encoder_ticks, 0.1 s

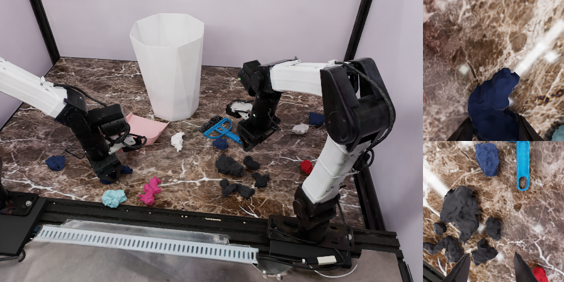R joints 36 82 55 -53 -2 -16, 222 -250 91, 11 12 -99, 75 -66 0, 49. L joints -64 96 49 -35 -3 -13, 136 141 14, 10 -11 -99, -77 -64 -1, 45. Camera -486 -221 767, 72 9 -69, 12 -99 0
2455,2984,2672,1440,2026,1860,49,1325,3138,2603,1652,2010,1896,45

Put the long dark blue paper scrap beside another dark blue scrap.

2543,2992,2672,1450,2048,2008,67,1327,3080,2665,1530,2009,1886,38
